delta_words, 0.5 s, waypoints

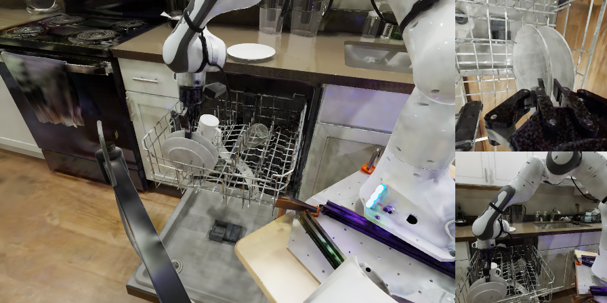R -130 532 796, -8 96 -26, -25 -27 -93, 16. Camera 387, 0 61 80, 100 0 0

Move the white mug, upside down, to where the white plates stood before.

R up 35 tipaway 0 open 13
